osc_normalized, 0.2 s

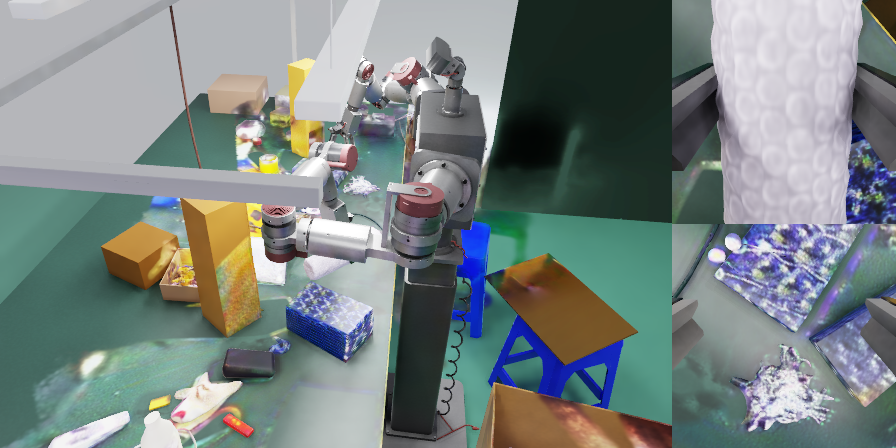R 315 -462 197, 30 2 -95, 62 -76 18, 83. L 207 122 184, -19 -12 -97, -69 72 5, 60. Camera 62 1369 1151, 11 -82 -56, -99 -14 0

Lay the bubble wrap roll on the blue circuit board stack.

[0.000, 0.000, 0.000, 0.000, 0.000, 0.000, -1.00, 0.063, 0.351, 0.074, -0.025, -0.029, -0.188, -0.02]
